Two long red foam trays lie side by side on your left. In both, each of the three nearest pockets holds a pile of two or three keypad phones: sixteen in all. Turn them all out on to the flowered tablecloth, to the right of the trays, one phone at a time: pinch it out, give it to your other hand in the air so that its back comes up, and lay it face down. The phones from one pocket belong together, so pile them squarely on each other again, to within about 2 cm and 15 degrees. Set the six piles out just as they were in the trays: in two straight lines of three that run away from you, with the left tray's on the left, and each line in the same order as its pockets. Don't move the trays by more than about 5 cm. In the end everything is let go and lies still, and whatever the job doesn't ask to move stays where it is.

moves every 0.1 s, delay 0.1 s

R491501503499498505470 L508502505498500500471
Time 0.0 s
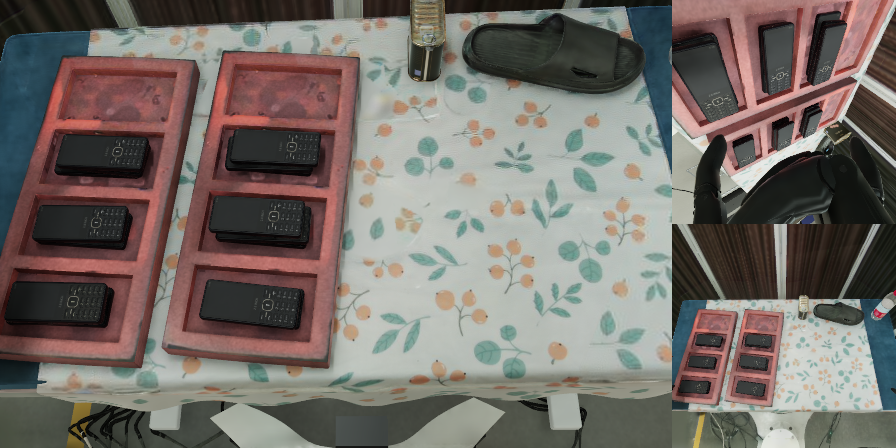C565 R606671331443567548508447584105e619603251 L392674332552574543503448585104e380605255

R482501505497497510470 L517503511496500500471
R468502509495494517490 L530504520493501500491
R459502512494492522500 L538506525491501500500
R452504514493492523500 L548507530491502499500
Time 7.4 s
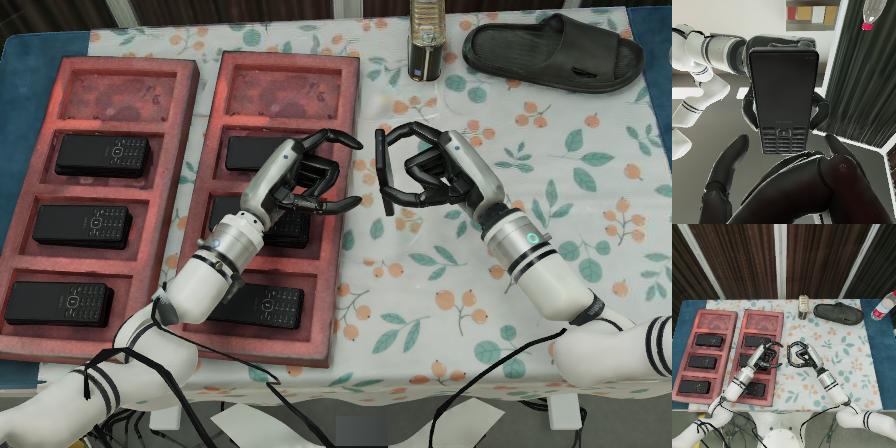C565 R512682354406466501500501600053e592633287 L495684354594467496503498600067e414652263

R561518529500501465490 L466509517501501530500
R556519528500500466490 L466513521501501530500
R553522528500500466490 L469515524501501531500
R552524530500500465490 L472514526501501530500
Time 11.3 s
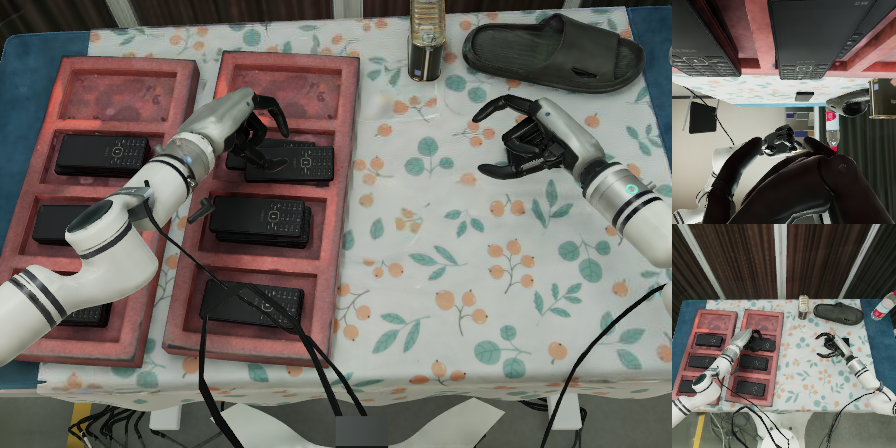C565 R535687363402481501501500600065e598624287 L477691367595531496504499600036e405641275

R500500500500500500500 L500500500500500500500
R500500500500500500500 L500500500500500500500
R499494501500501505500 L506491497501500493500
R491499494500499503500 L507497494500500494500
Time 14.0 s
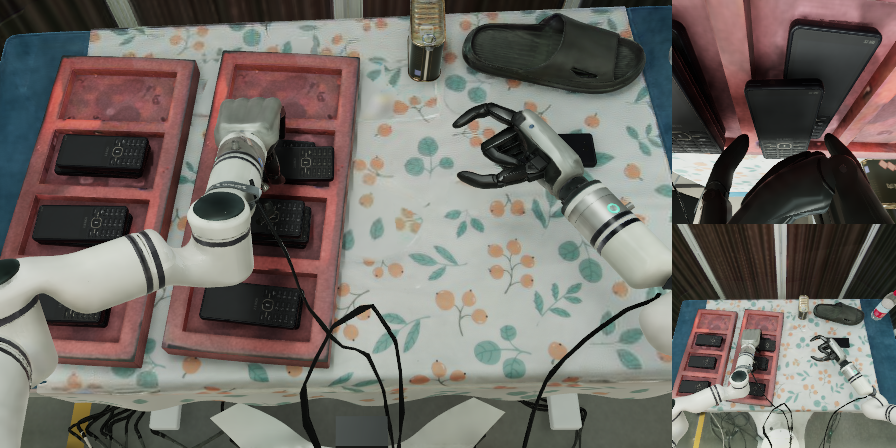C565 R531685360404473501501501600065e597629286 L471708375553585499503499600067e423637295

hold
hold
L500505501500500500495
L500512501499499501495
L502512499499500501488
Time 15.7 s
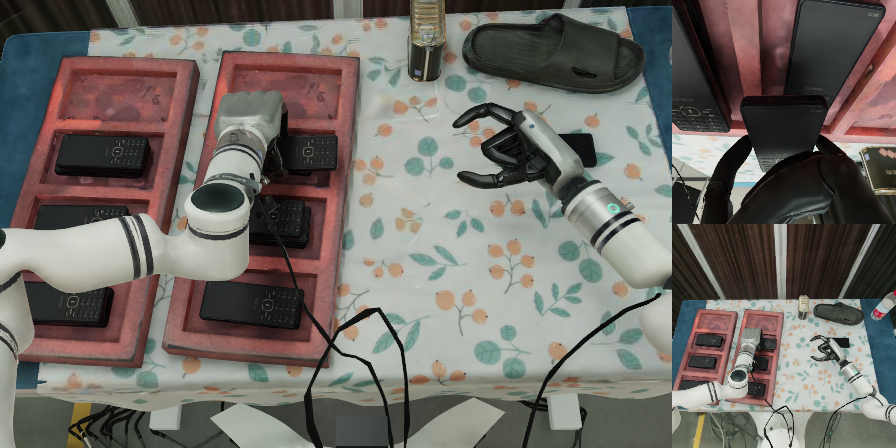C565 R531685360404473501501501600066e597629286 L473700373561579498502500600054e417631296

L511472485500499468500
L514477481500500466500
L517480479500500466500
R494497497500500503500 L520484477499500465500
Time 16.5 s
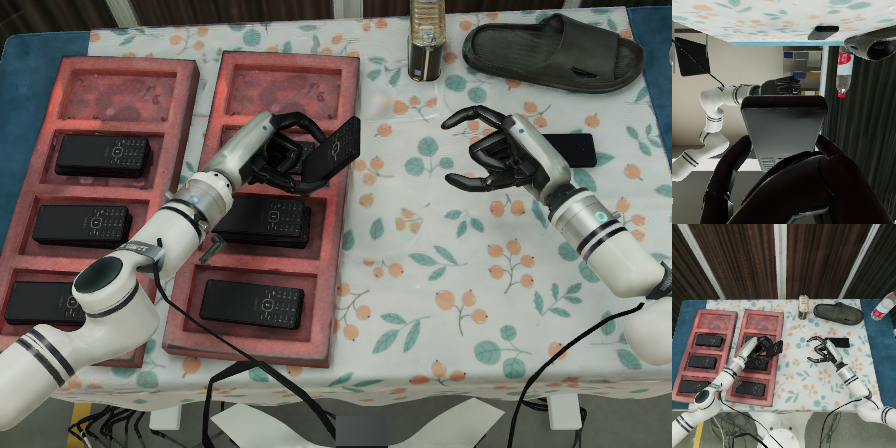C565 R524682357407462501501500600066e594633285 L489685357600493498502499600054e410649263

R458489486500500514500 L526494485500500463500
R458492489500500511500 L521494492499499469500
R461495491499500509500 L516493498498497471500
R470496496499500505500 L507496502499497482500e503496526
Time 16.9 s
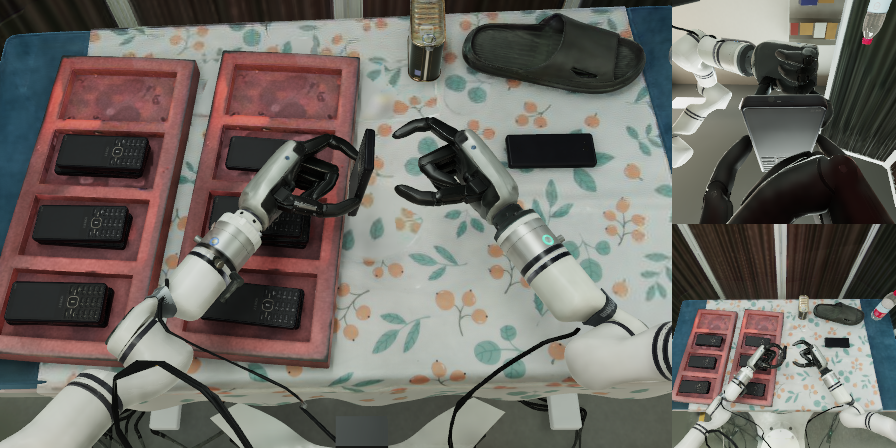C565 R508679352414449502502501600066e588640284 L498684352590456497503499600053e420655259

R476498498 L501498503500498492500e500497515
R487498500 L500497501
R493499498 L502498499
R498500499
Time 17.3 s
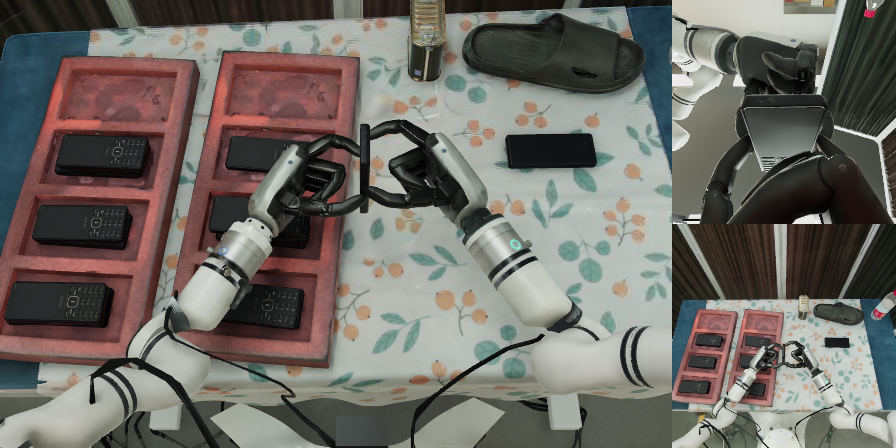C565 R503678352415448502502501600066e585642284 L498684353586450499501499600053e421655264

R498500500
hold
hold
hold
hold
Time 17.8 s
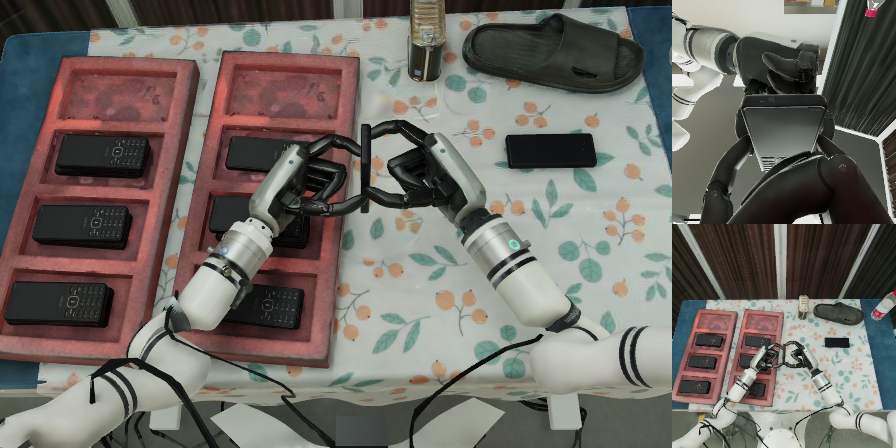C565 R502678352415447502501501600066e585642284 L499684353586450498501499600053e421655264

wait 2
R500500500500500500468
R499499500500500500468
R499499500500500500488
R500500499501499500492
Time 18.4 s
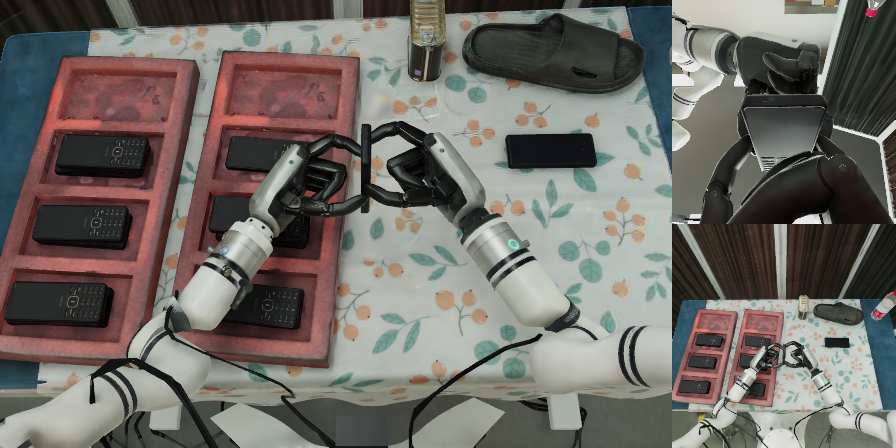C565 R502678352415447502502501600054e585642284 L499684353586450498501499600053e421655264

R500500499501499500492 L500500500500500500529
R500500499500500499492 L500501500500500501529
R513502502500500492490 L493502501500500507513
R528503506500500486490 L485503502500500513505e477490497
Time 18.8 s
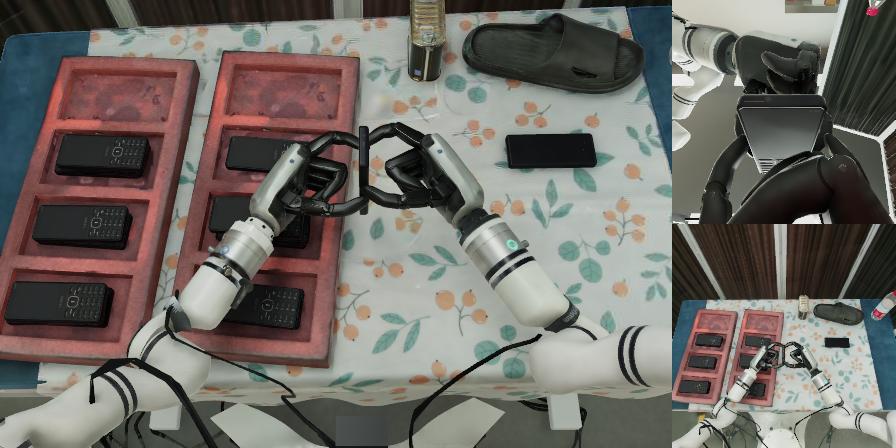C565 R502678351413451500500501600054e588639285 L499683353588453497502498600068e418654264

R549509517500501475490 L474505508501500522500e470486496
R558515522499501467490 L470508511500501528500
R561516527499501464490 L466511518500501530500
R557517528500500465490 L465515522500501530500
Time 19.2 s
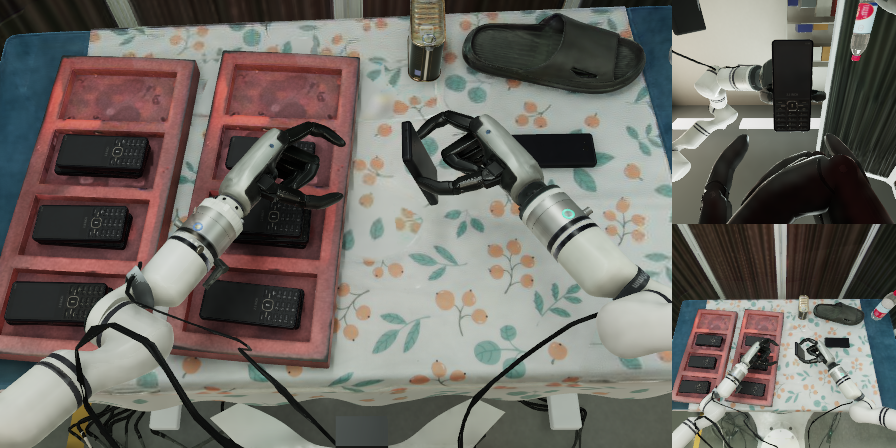C565 R524686360400494502502501600054e598624288 L488686357599488496504497600068e411650263

R555520529500499465490 L468518525501501530500
R555523529499500465490 L471518526502501530500
R553525529499500465490 L474519526502501530500
R549528529500500465490 L477520526501501531500e507494528
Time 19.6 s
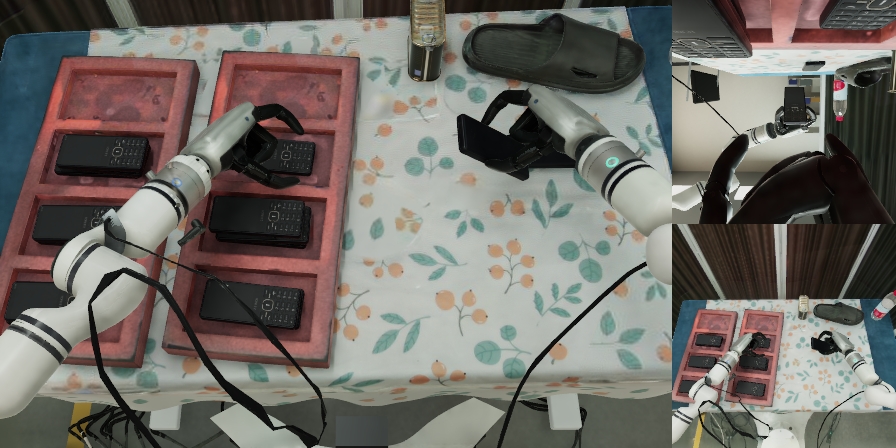C565 R547696371411545501502501600054e596610295 L475693368595532494507497600068e411648268

R543531527500500465490 L479524526501501531500e509492532
R536533524500500465490 L477527526503502533500
R523532517500500473490 L483528521502502531500
R515531513500500481490 L488528517501502531500e525495528
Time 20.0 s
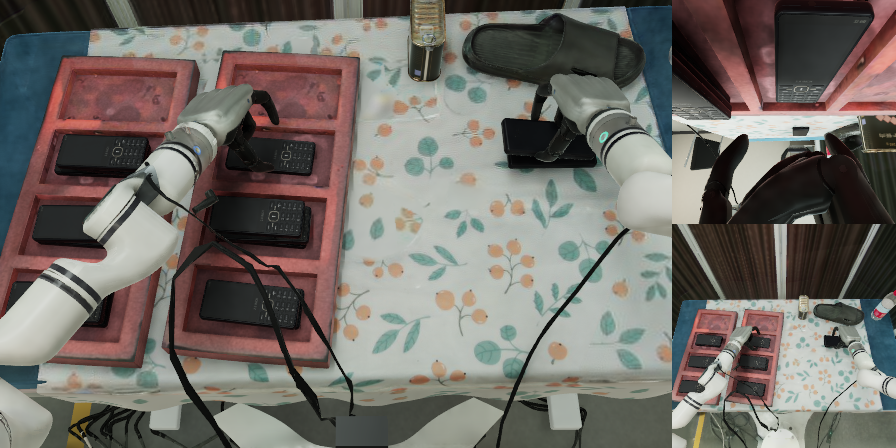C565 R563709381442581501502500600054e584609304 L467704378571570494510498600068e417647279

R508527507500499490490 L495523510501501524500e520493524
R502521504 L497518505501501519500
R503511501 L498511501500501511500
R503504500 L499503499500500503500
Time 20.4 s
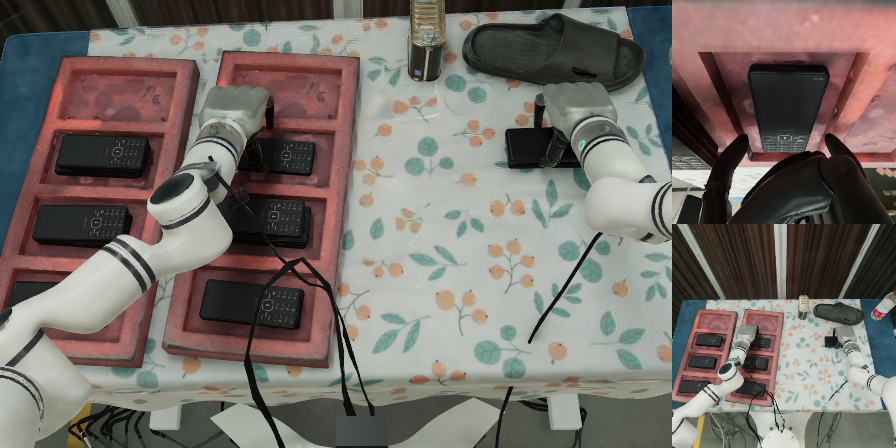C565 R565718382449586500501500600054e577616305 L466711381551586494511500599068e424646286

R501499502 L498501500
L498501500
L498501499
hold
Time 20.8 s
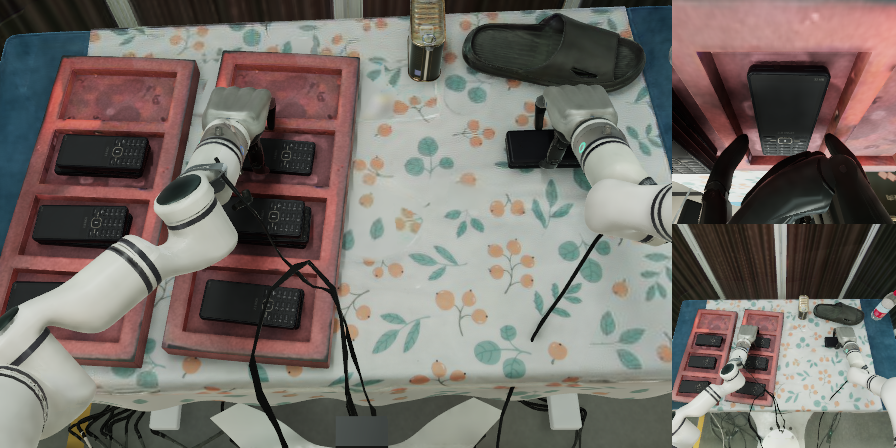C565 R566718383449586501501500600054e577617305 L465711381550586495511500599068e425646286

hold
L498501500
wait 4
R500501500500500500514 L496507501500501501491
R500501500500500500514 L493514503500503501491
R500500499500500500521 L496512502500502500490
R501498499500500500516 L500507501500501499492e497493507
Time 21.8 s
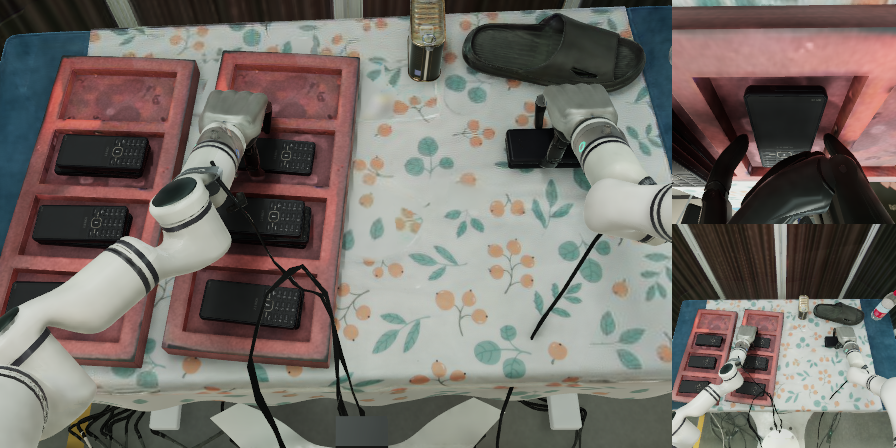C565 R565718383449586501501500600059e578616305 L463715382549587494513500599062e425645287

R500490499500500507509 L501504500500500499484e495491509
R499481499500500514505 L499501501500501502486
R496472493500501521500 L500501500500501501493
R490466488500501527500 L500501500500500500493
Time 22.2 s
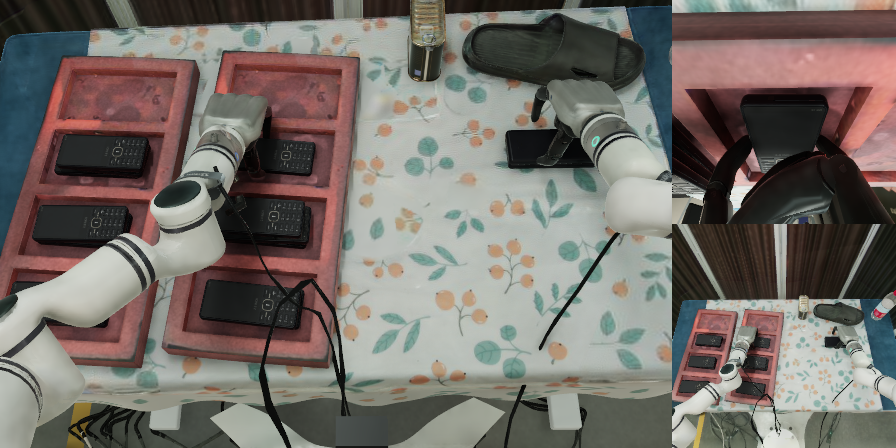C565 R562711381432574501502500600065e586614301 L463716382550586493513500599054e423643289

R485467484500500529500 L500495500500500500493
R484470483500500528500 L500489500e490488509
R480475481501500527500 L503478498500500493490e478483507
R477477480501500526500 L504470496500500487490
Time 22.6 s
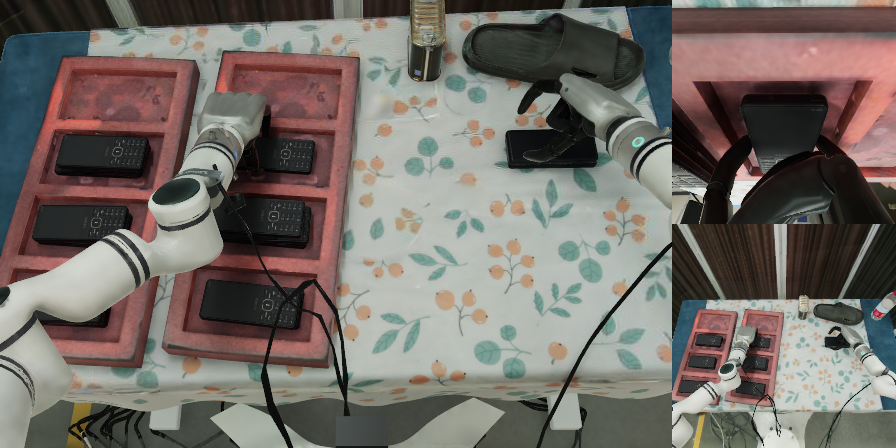C565 R554698375407538501502501600065e598614292 L464712381553584493513500599054e419641288

R472479479501500526500 L510466488498499475490
R469481479501499525500 L517464481497498467490
R467483478500499525500 L522466476498498464490
R467485479501500525500 L526470473498498464490
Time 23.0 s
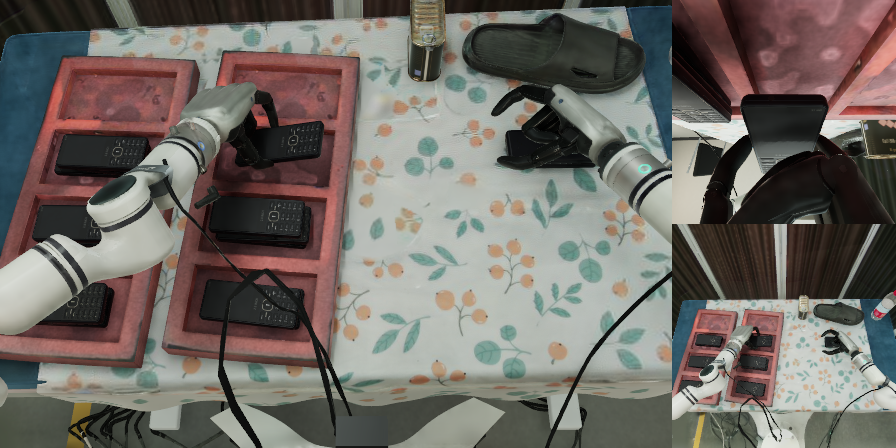C565 R541688366400500501501501600065e600620287 L470698374583555493510498599054e409640281

R465487479501500525500 L529475470497498464504
R463488480500500524500 L532476470498498464500
R462488481500499523500 L534479470498498463500
R461488482500499523500 L536480471498498463500
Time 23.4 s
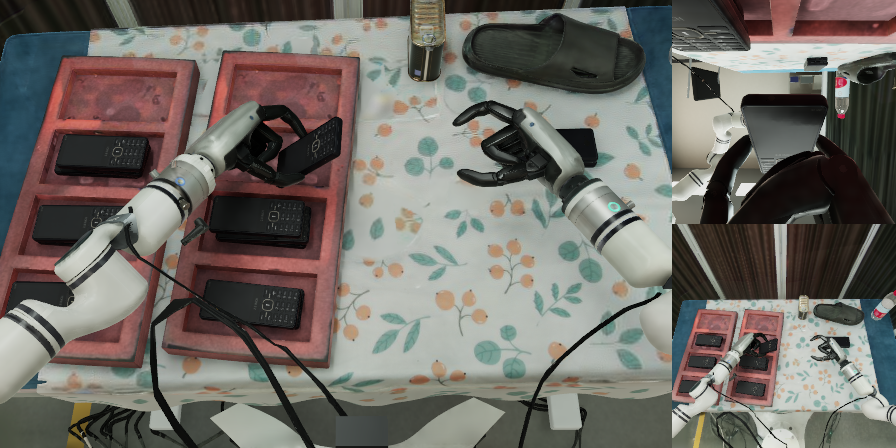C565 R527682359406465501501501600065e596631284 L483689362600506494506497600054e409647267

R460491484501500518500 L535485475497498463500
R458492486501500513500 L534488478497498463500
R461493489500500507500 L527492486498498471500e525511501
R464495492 L523494492499499478500
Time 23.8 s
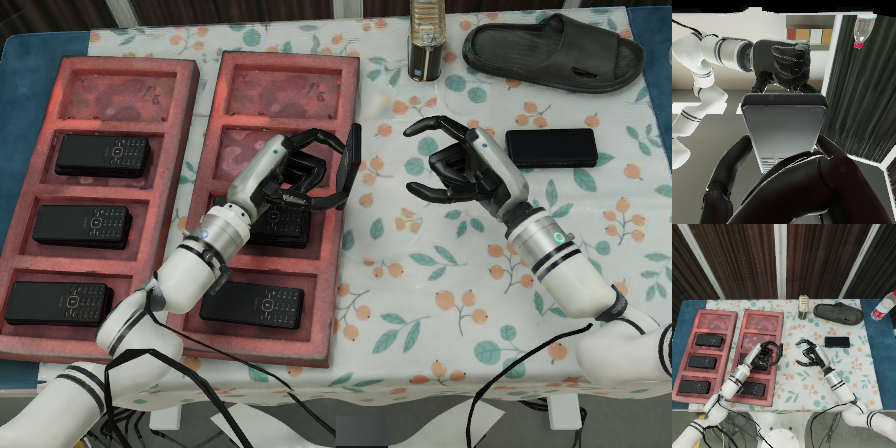C565 R511679353414449501501500600065e589640283 L496685353592460498502499600054e418654260

R471496496 L513494498500500487500
R477497498 L506496499500501496500
R488499499 L501497500
R495500499 L501498500
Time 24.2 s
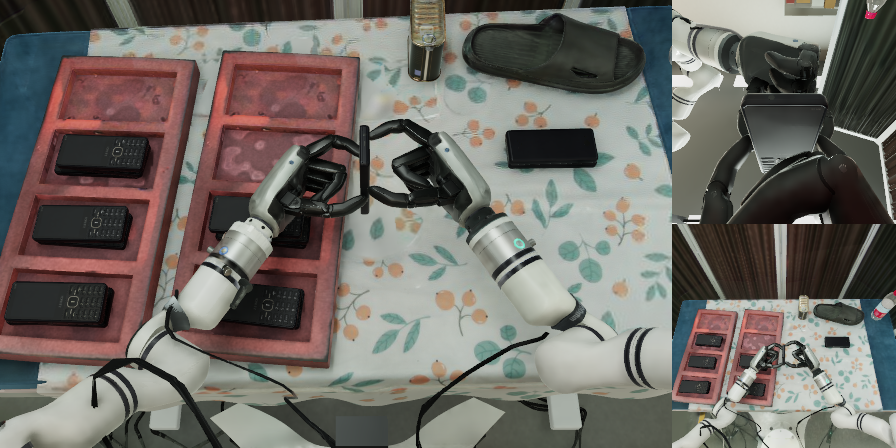C565 R503678352415447501501500600065e586643283 L499684353587450498502499600054e421655264

hold
hold
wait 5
R499500500500500500469
R498499500500500500469
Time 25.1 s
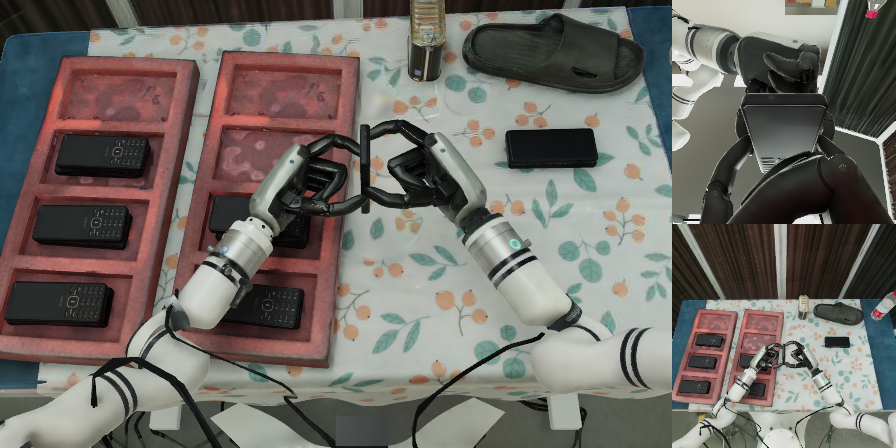C565 R502678352415447501501500600058e585643283 L499684353587450498502499600053e421655264

R498499500500500500488
R498499500500500500492
R499499500500500500492 L500500500500499500529
R499499499500500500492 L500500500500500500529
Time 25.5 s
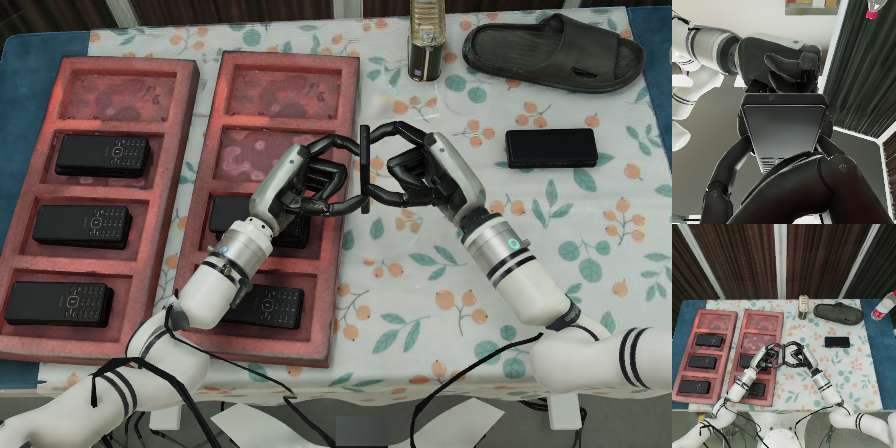C565 R502678352415448501501501600054e586642283 L499684353587450498502499600057e420654263

R512501502500500493490 L494500500500500506513e487495499
R526502505500500486490 L487502500501500513505
R548507516500501475490 L477502500500500521500
R558512522499500467490 L471506501501500528500
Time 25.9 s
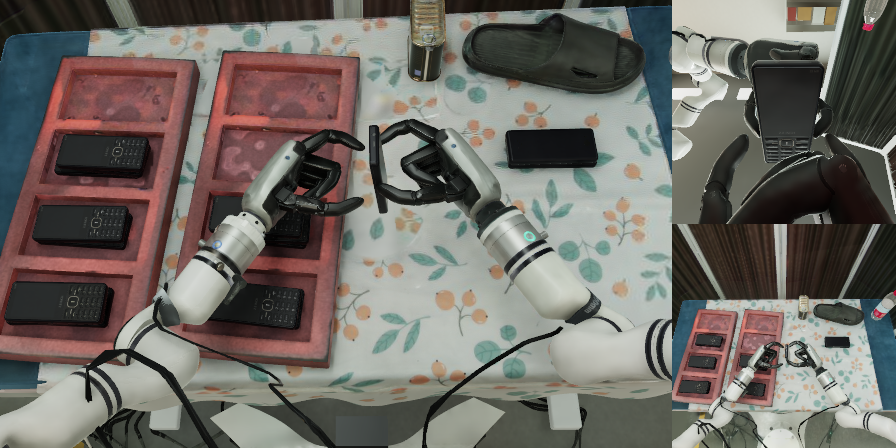C565 R511681354406467501500501600054e593634284 L495684353594467496503498600068e415653261

R561513527499501465490 L464507502501500530500
R557514528500500465490 L462510501500500531500
R554516528500500466490 L462512501500500530500
R554519529500500465490 L463514501501500530500
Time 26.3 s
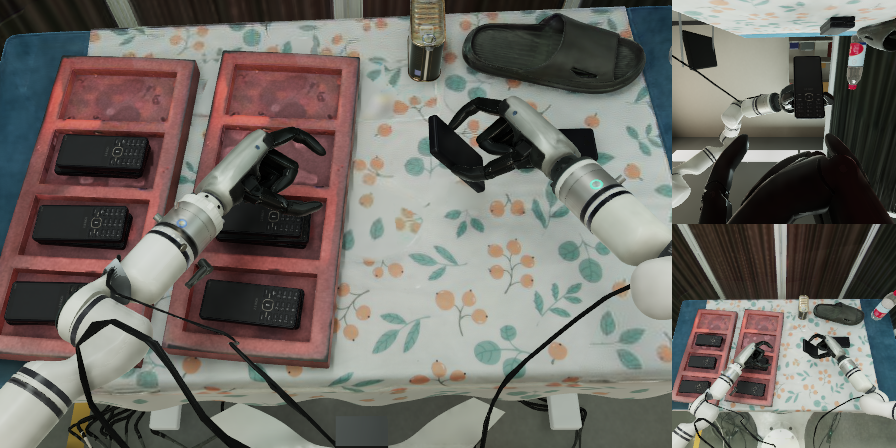C565 R535689366402519502502501600054e600616289 L482687353599510495505498600068e409650255

R551523528499500465490 L464517501501501531500
R550525529499500465490 L465518501501501531500e494495507
R543528526500500465490 L469520501502501531500e496496511
R537530524500499465490 L472523501502501532500
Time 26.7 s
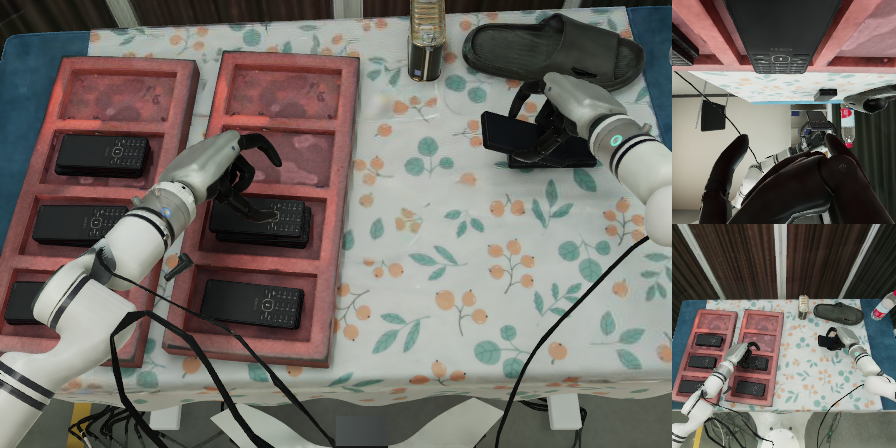C565 R557700377425566502503500600054e592607299 L468694354585552495507498600068e409650256

R524532517499499473490 L479525500501501531500
R515530513500499481490 L486524499501501530500e511503521
R508526506500500490490 L494520499501501524500e507499523
R503521503 L495517500501502520500
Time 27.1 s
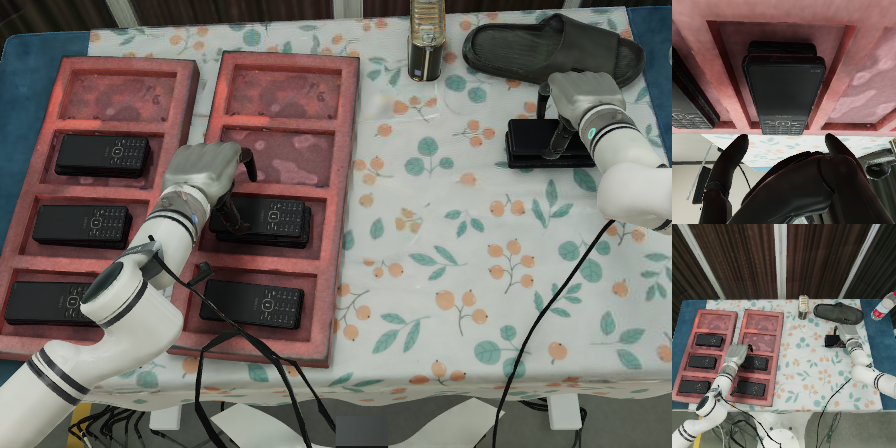C565 R565712382447585501502500600054e580610306 L461703354557582495509500600068e412651262

R502511501 L498509500500501510500
R503504499 L501503499e500499505
hold
L497501499
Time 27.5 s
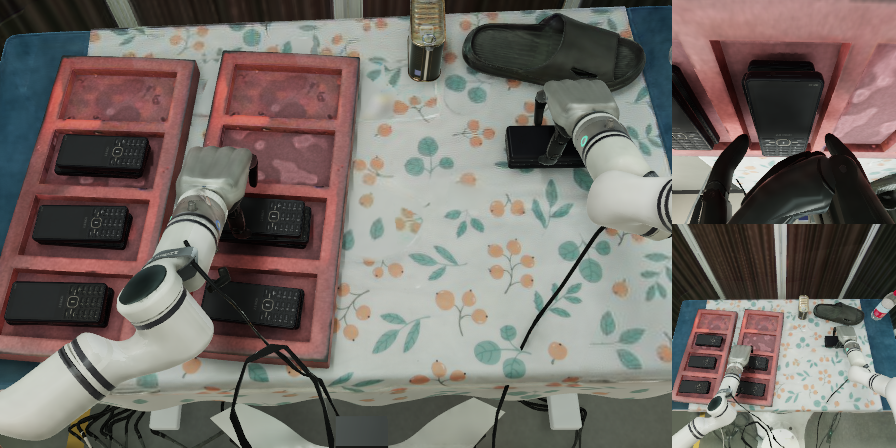C565 R565715382447585501502501600054e578614305 L461705354550586495510500600068e414651265

L498501499
L498501499
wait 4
R500500500500500500514 L500507501500500500494
R500501500500500500514 L500513501500501500494
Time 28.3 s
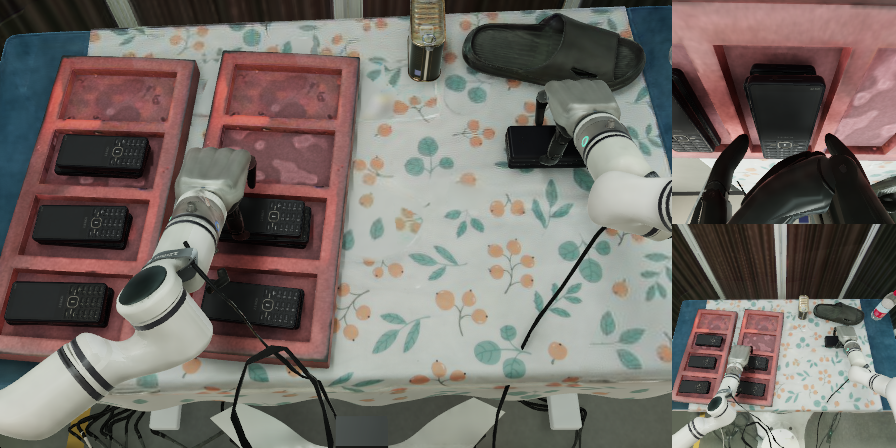C565 R565715382447585501502500600054e579614305 L460706354550587495509500600068e413650266

R500499500500500500521 L501513499500501500487e494494508
R500498500500500500516 L501508499500500500489e492492512
R498490499500499507509 L499503501500501502483
R496483498500499514505 L500501501500501500487
